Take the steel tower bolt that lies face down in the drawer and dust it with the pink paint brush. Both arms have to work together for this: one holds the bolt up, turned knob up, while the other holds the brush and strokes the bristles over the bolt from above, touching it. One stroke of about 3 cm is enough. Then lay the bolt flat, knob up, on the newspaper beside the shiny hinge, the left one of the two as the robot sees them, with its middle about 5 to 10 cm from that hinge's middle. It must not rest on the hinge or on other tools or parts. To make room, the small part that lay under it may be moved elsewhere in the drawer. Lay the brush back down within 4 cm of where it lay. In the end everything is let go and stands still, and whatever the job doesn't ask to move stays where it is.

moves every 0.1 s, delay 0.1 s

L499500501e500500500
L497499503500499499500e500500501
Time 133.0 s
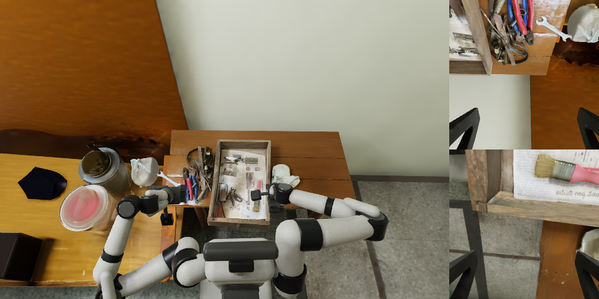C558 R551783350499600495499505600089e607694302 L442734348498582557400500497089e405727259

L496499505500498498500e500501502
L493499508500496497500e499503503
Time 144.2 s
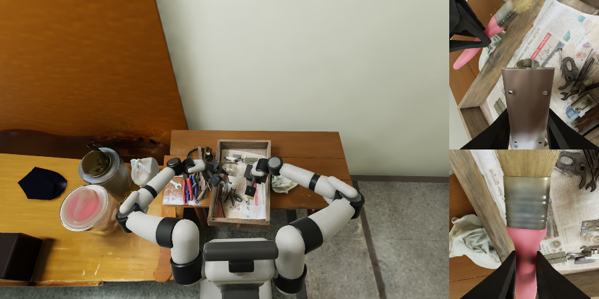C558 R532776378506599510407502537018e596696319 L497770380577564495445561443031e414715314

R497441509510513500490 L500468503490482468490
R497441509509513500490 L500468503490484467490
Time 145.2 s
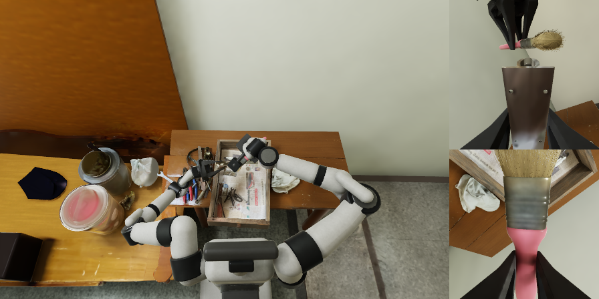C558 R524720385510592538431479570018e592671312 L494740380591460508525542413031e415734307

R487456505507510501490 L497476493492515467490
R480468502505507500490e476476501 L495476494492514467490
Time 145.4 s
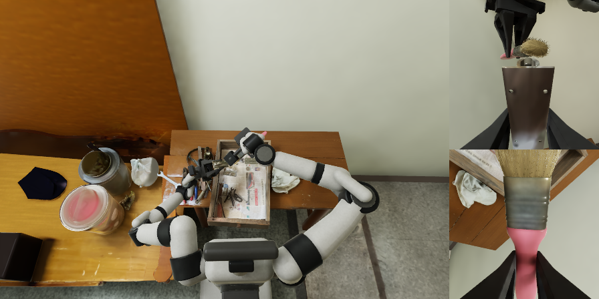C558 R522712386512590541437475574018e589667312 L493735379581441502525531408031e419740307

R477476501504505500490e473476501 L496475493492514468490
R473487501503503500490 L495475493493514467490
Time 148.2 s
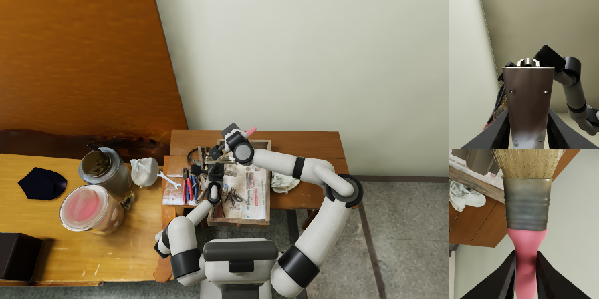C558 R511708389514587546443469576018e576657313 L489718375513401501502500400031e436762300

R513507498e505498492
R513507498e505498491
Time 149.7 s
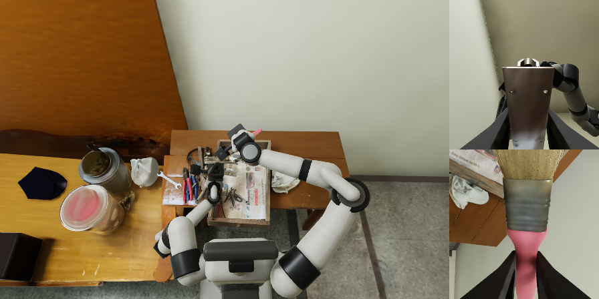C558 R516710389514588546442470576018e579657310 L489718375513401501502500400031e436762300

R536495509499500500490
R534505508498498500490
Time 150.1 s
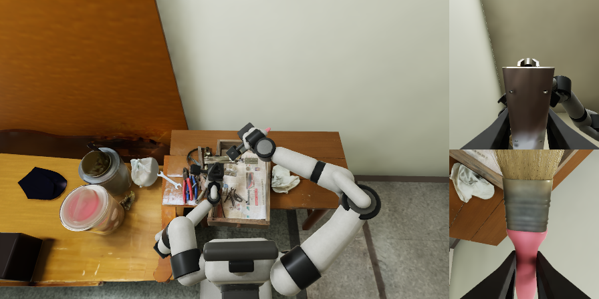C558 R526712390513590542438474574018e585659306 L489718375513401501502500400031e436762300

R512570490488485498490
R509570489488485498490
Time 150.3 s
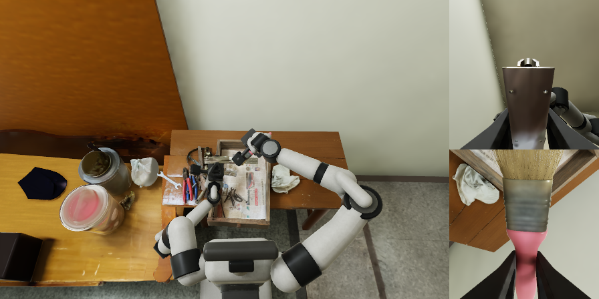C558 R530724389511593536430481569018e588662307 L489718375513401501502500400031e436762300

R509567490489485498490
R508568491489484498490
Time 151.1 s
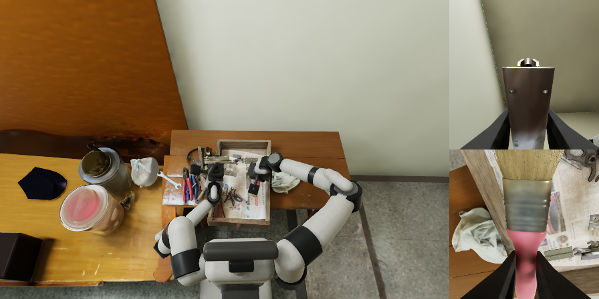C558 R537780378509599506406506532018e589685321 L489718375513401501502500400031e436762300

R500564492492489499490
R498554497496493500490
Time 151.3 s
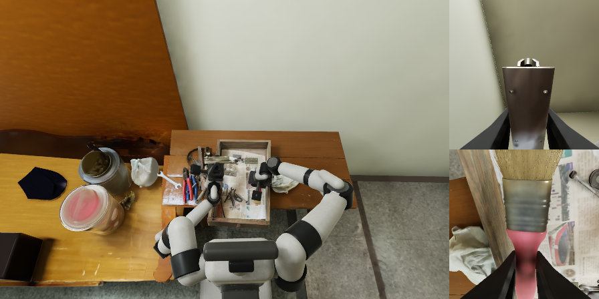C558 R539795375510599499403510522018e587694326 L489718375513401501502500400031e436762300

R495543501499496500490
R496538502
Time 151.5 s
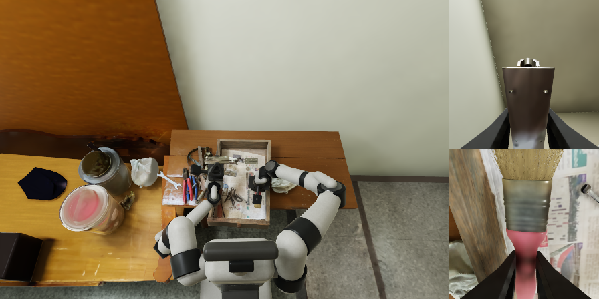C558 R539804374511599497402511518018e585700328 L489718375513401501502500400031e436762300

R495529503
R496523504
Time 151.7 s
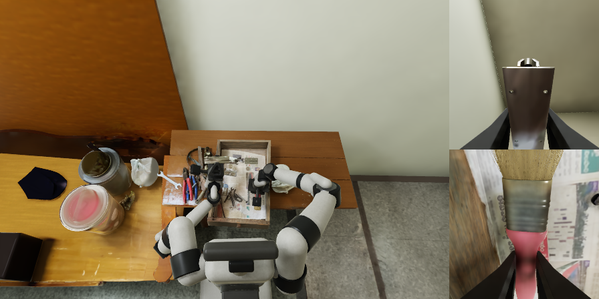C558 R539811373511599496402512517018e584705330 L489718375513401501502500400031e436762300

R497516506
R497511507
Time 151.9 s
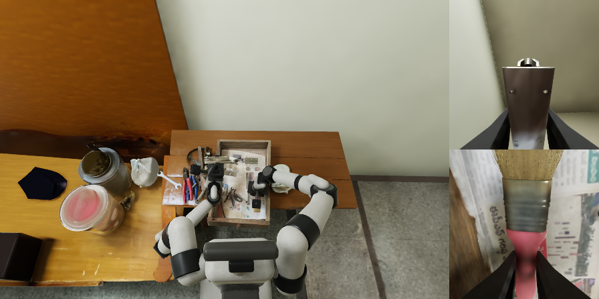C558 R539816373511599495402512516018e583708330 L489718375513401501502500400031e436762300

R496504507502501501519
R496502506501501501519
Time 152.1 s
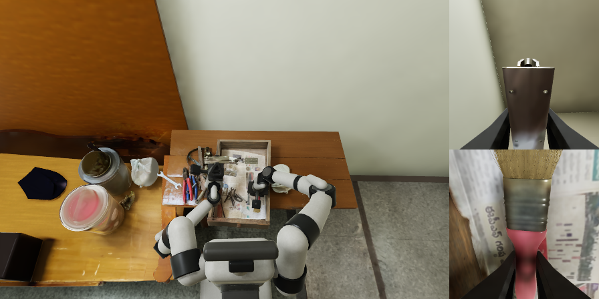C558 R539818373512599496402512516018e582709331 L489718375513401501502500400031e436762300

R497500505501501501517
R497499506
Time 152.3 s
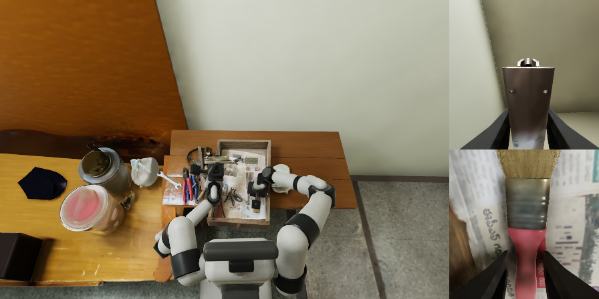C558 R539818374511599496402512517033e582709331 L489718375513401501502500400031e436762300

R497499505
R497499505
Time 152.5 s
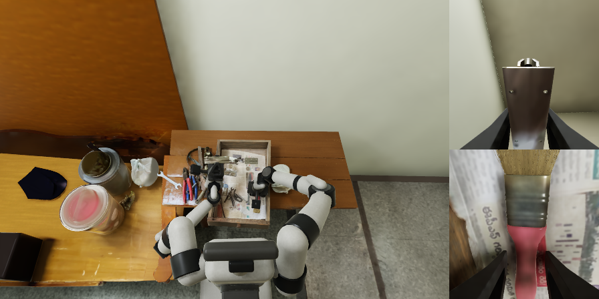C558 R539818374511599496402512517034e582710331 L489718375513401501502500400031e436762300

R498499504
R499499503
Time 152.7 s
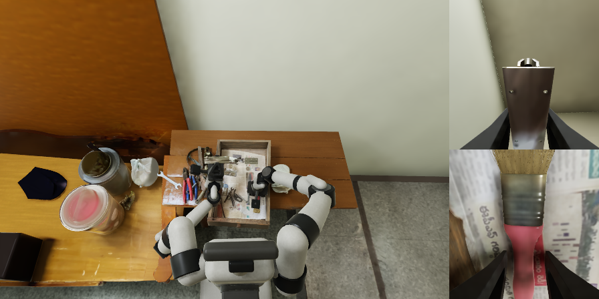C558 R538818374511599496402511517034e582710331 L489718375513401501502500400031e436762300

R501500502
R501500502
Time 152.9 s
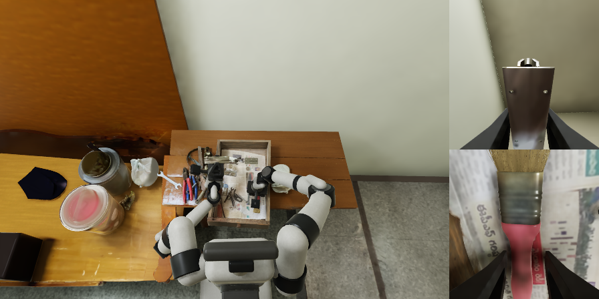C558 R538818374510599496402511517034e582710331 L489718375513401501502500400031e436762300

hold
hold
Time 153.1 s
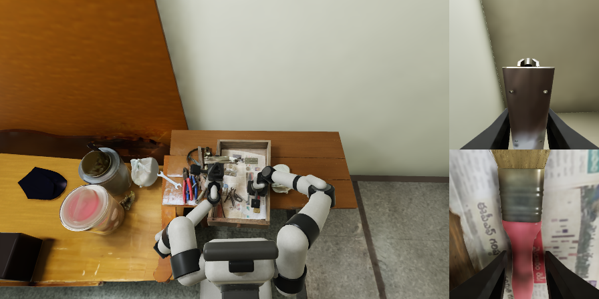C558 R538818375511599497402511517034e582710331 L489718375513401501502500400031e436762300

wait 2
R497479501 L502502500496509503490
R495459501 L505504500492519507490
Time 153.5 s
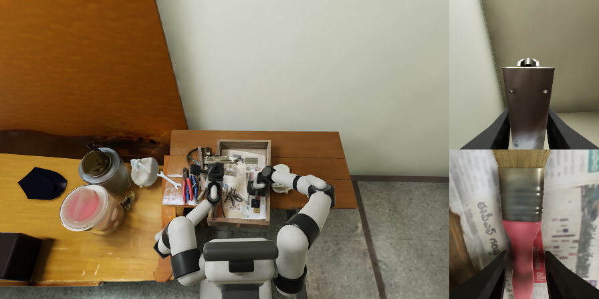C558 R538818375510599497402511518034e582709331 L489718375514401501500499400031e435761300

R496444502501498500514 L505507500490524510490
R500443502502497501514 L505509500490523510490e474484494
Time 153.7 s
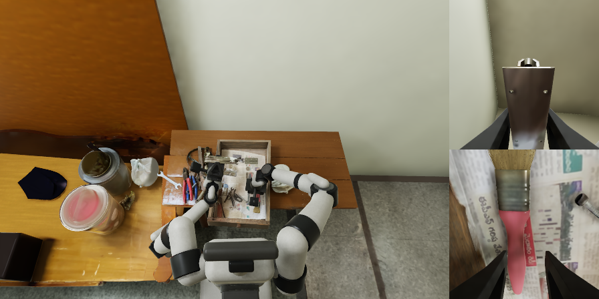C558 R535809375509600497402509517037e583704330 L490718375518402504486494401031e431758300

R497441496503493506509 L506508500490523509490e478484495
R491436493506488511500 L505508500489522509490
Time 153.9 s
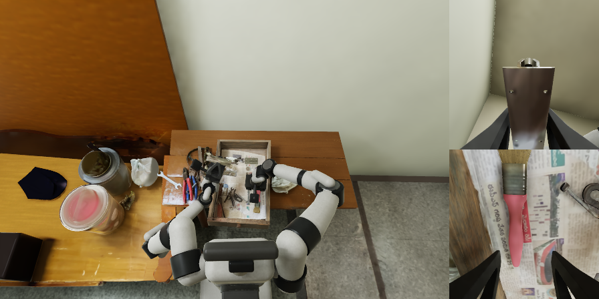C558 R534798375506600499401506514047e585697328 L491720375525404507470486406031e426754299

R487433493507486515500 L505507500489523510490
R488433493507486516500 L505507500490523510490
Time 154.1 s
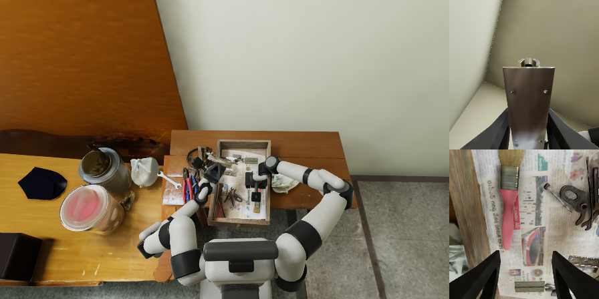C558 R530785373496600502400496504047e589690324 L492721375532406509457477413031e422751299

R489434494508486515500 L505507499490523510490
R487434492508485515500 L504508500490523510490
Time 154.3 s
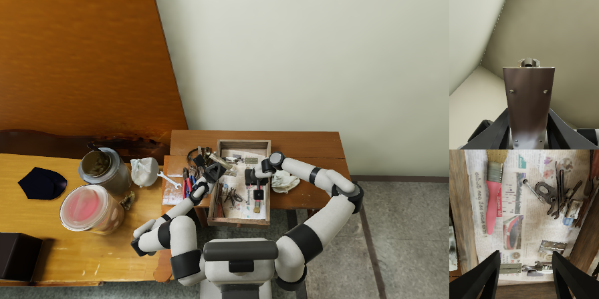C558 R527772372484598506401484494047e592684319 L494721374539408509444469423031e418746301

R486435491507485515500 L504509501490522510490e492484507
R487436491507486515500 L504508501490522509490e496487508
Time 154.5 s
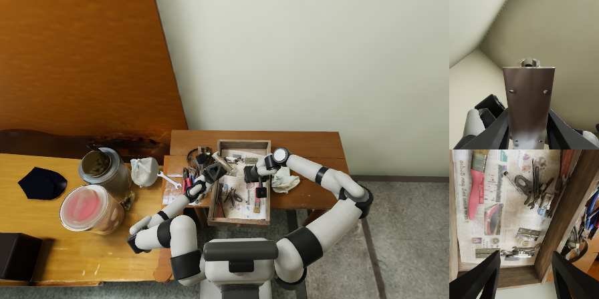C558 R523759370471595508405473482047e594679314 L495723374547412508435460436031e416741302

R487439491507486514500 L502505501494513506490
R487439490507486514500 L500501501498504502490
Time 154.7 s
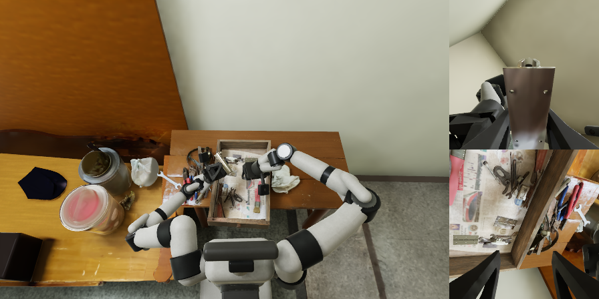C558 R519746369460591509411464471047e595676310 L496725374552415507429452448031e416739304

R486442491506486513500 L499502501
R486446491505487513500 L499503501
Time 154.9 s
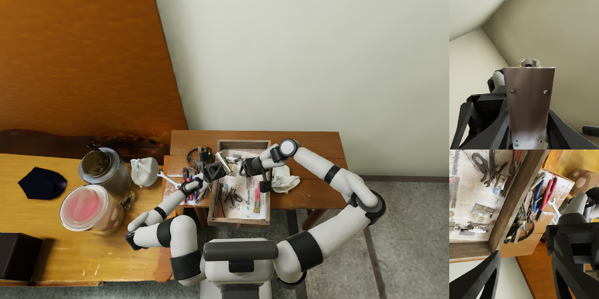C558 R516734367449586509419456461047e596673308 L496724374553416506429451449031e416739304

R483467495504492508500 L499503500
R482486497502496504500 L499503501e500506495
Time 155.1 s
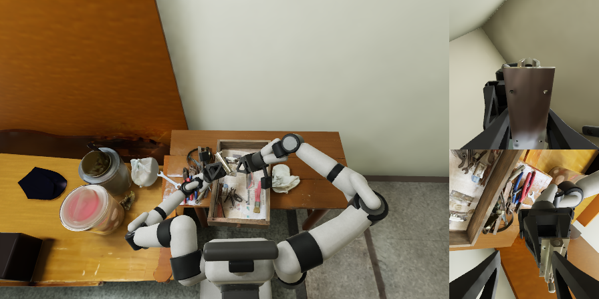C558 R512723366441580508427451453047e596672307 L496724374553416506429451449031e416739304

R478500499e496506513 L499502501e501507495
R474506500e493508518 L499502499
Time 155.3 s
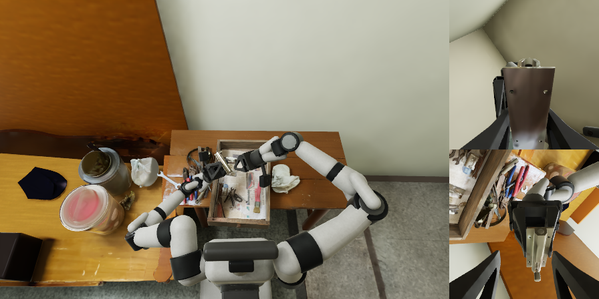C558 R509721367439579508429450450047e596672308 L495725375553416507429451449031e416739304

R484507500 L502500498
R494503498
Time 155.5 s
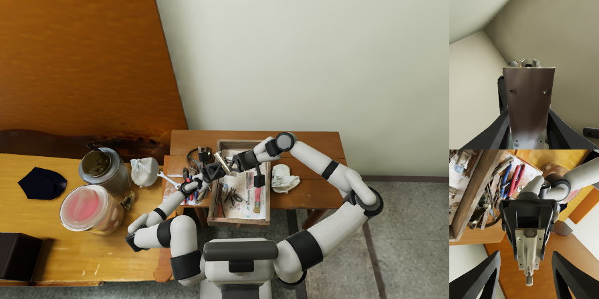C558 R504722367439579507430450450047e595673311 L495725375553416508429451449031e416740303

R501502499
R502502500
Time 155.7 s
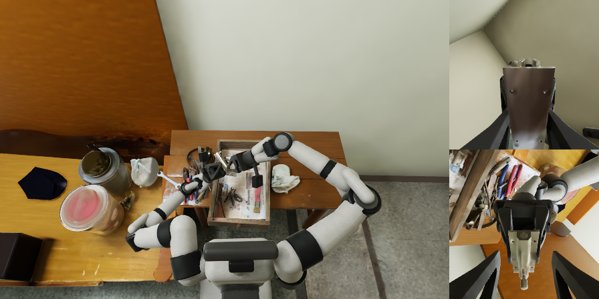C558 R503722366438579507430449449047e594674312 L495725375553416508429451449031e416740303

R502501500
R502502500
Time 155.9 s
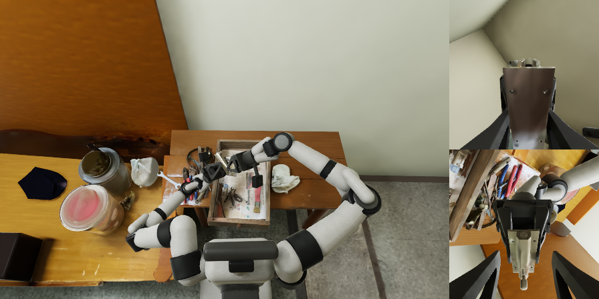C558 R503722366439579507430450450047e594674312 L496725375553416507429451450031e416740303

R502501500
hold
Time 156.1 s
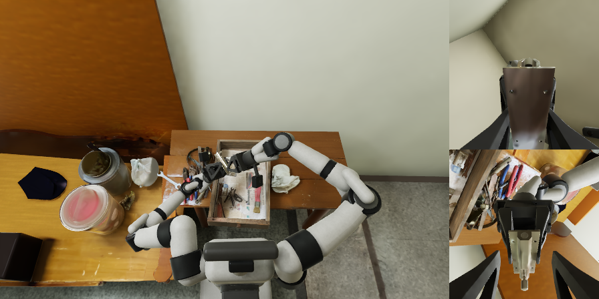C558 R503722366439579507430450450047e594674312 L496725375553416507429451450031e416740303

R497505501499499498500
R493510502498498496500
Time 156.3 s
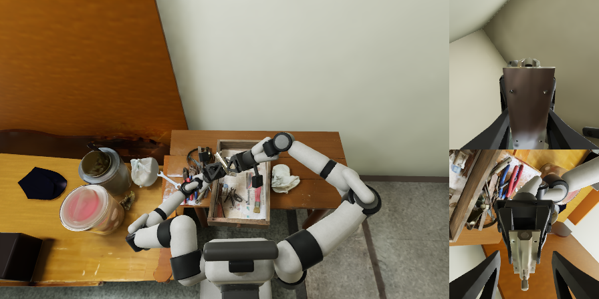C558 R503722367439579507429450450047e594674312 L496725375553416507429451450031e416740303

R489512501498497497500
R490513499
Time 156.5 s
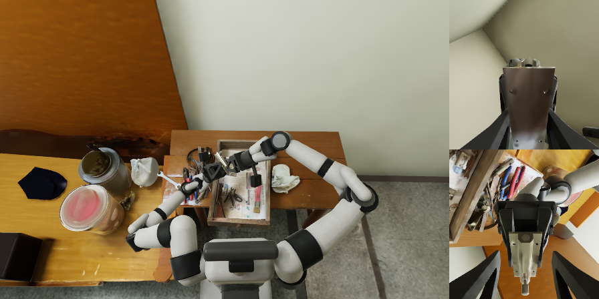C558 R501724367441580506429451449047e593674314 L496725375553416507429451450031e416740303

R491513499
R492514500
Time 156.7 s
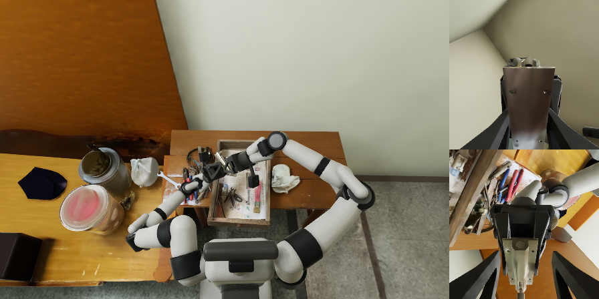C558 R500726367441581504429451449047e592675316 L496725375553416507429451450031e416740303

R495509500
R498504500
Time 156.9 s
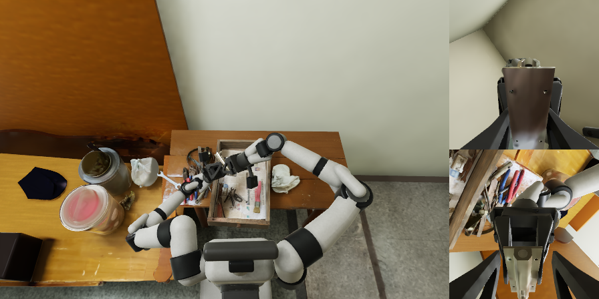C558 R498728367441581504429451449047e591676317 L496725375553416507429451450031e416740303

R500502500500500500460
R499502500500500500460
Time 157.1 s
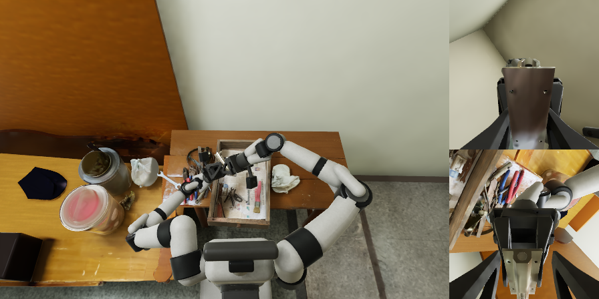C558 R498728367441581504429451449041e591676317 L496725375553416507429451450031e416740303

R499502500500500500465
R499501500500500501469
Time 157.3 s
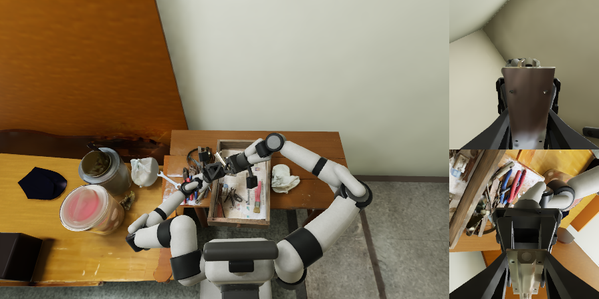C558 R499728367442581505429452449032e591676317 L496725375553416507429451449031e416740303

R498501499500500501469
R499501500500500500469
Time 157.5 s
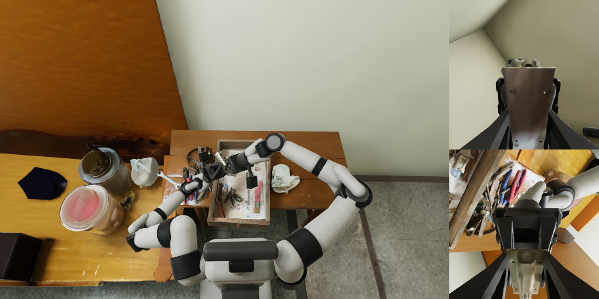C558 R499729367442581505429452449032e591676317 L496725375553416507429451450031e416740303

hold
hold
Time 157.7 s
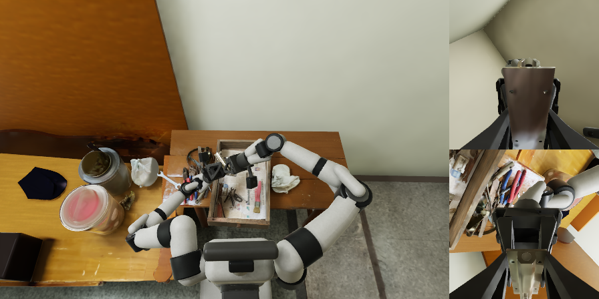C558 R499729367442581505429452450032e591677317 L496725375553416508429451450031e416740303

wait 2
L500499500500500500524
L500499500500500500524
L499499500500500500522
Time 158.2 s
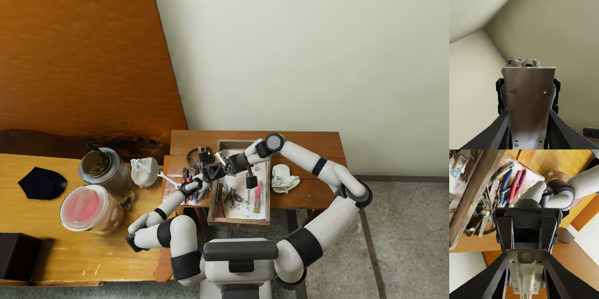C558 R499729367442581505428452449032e591677317 L496725374553416507429451450041e416740303

L499502501499499501505
L499503501
